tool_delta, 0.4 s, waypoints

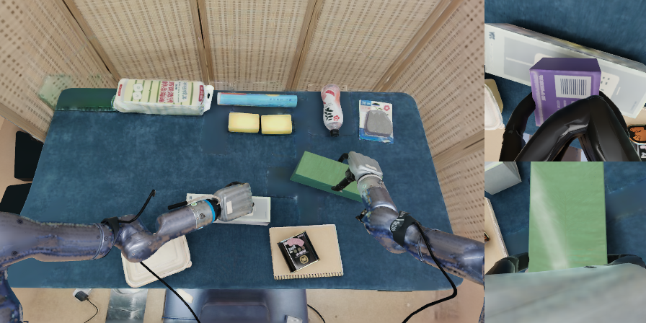R 299 750 245, -49 87 1, 34 18 92, 82, tips -12 83 133, -19 151 143, -26 78 90, -36 77 70, -51 84 61. L -25 733 159, -13 99 -4, 97 14 22, 60, tips 24 82 126, 42 133 141, 37 73 85, 46 78 65, 62 74 56. Camera 859, 1 93 36, 100 -1 0

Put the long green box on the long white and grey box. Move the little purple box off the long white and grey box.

R639409524507498485454i500500500 L563355516500494452455
